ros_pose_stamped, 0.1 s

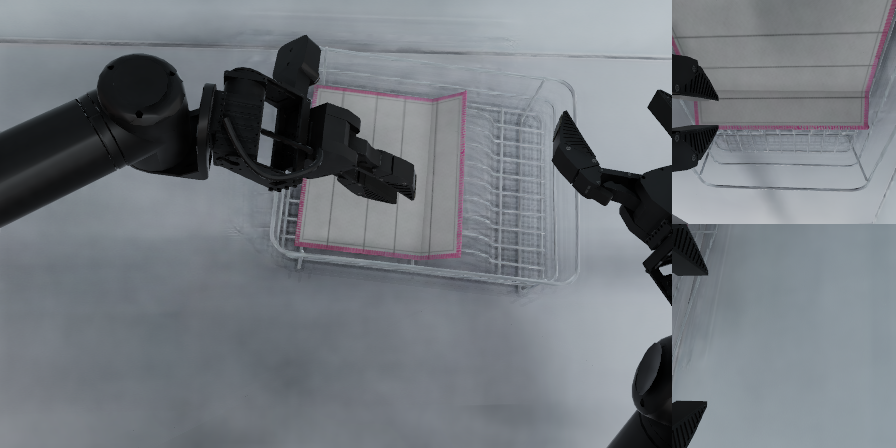R 483 -353 268, 94 22 -27, 24 -97 2, 108. L 427 -149 132, -10 -72 -69, -8 -68 72, 24. Camera 148 -1 847, 31 -9 -95, -2 -100 9
right_pose: {position: {x: 0.4829, y: -0.3528, z: 0.2680}, orientation: {x: -0.792, y: -0.102, z: -0.599, w: 0.065}}
right_gripper: {position: 0.1078}
left_pose: {position: {x: 0.4265, y: -0.1495, z: 0.1322}, orientation: {x: 0.917, y: -0.057, z: -0.028, w: 0.393}}
left_gripper: {position: 0.0235}

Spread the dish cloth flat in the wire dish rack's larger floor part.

left_pose: {position: {x: 0.4325, y: -0.1176, z: 0.1515}, orientation: {x: 0.917, y: -0.059, z: -0.023, w: 0.393}}
left_gripper: {position: 0.0236}
